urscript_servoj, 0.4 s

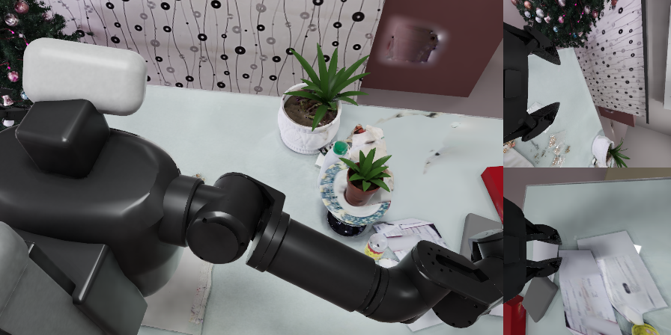R joints 26 -73 -11 -47 61 -47 24, 173 -786 32, 10 -24 -97, 92 38 0, 32. L joints 12 16 45 -132 -18 54 -80, 378 449 233, 75 -30 -59, -38 -92 -2, 92. Camera -282 -331 1127, 54 13 -83, 23 -97 0
servoj([0.4564, -1.2770, -0.1986, -0.8204, 1.0608, -0.8220, 0.4228]) # right
rq_move(166) # right
servoj([0.2135, 0.2829, 0.7883, -2.2990, -0.3118, 0.9499, -1.3943]) # left
rq_move(0) # left

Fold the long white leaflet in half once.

servoj([0.4146, -1.2697, -0.1592, -0.8015, 1.0745, -0.8222, 0.4118]) # right
rq_move(167) # right
